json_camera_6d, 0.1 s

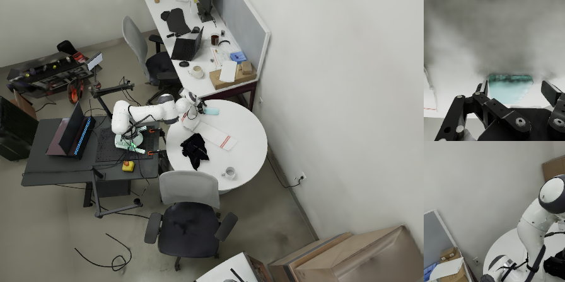R -55 -296 2350, 61 41 68, 10 -89 45, 88. Camera 1971, 0 -45 -89
{"arm": {"position": [-0.055, -0.296, 2.350], "rotation": [-0.788, 0.208, 0.579, 0.099, -0.886, 0.453], "gripper": 0.088}}

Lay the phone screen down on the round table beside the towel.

{"arm": {"position": [-0.059, -0.304, 2.331], "rotation": [-0.785, 0.203, 0.585, 0.108, -0.885, 0.453], "gripper": 0.088}}
